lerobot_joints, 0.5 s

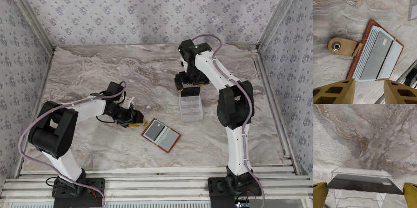R joints 21 124 112 -74 3 9, 413 -157 110, 9 -3 -100, 20 -98 4, 84. L joints -25 100 52 -26 43 -25, 257 70 59, -8 -70 -71, -6 -71 70, 29. Camera -166 -7 970, 50 0 -87, 0 -100 -1
{"right_j1.pos": 20.8, "right_j2.pos": 124.4, "right_j3.pos": 112.3, "right_j4.pos": -73.6, "right_j5.pos": 2.9, "right_j6.pos": 9.3, "right_grip.pos": 90, "left_j1.pos": -25.1, "left_j2.pos": 99.9, "left_j3.pos": 52.5, "left_j4.pos": -26.4, "left_j5.pos": 42.6, "left_j6.pos": -24.8, "left_grip.pos": 31}

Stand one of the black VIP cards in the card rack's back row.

{"right_j1.pos": 21.0, "right_j2.pos": 123.9, "right_j3.pos": 107.8, "right_j4.pos": -69.1, "right_j5.pos": 2.9, "right_j6.pos": 9.5, "right_grip.pos": 87, "left_j1.pos": -25.1, "left_j2.pos": 99.9, "left_j3.pos": 52.5, "left_j4.pos": -26.4, "left_j5.pos": 42.6, "left_j6.pos": -24.8, "left_grip.pos": 30}
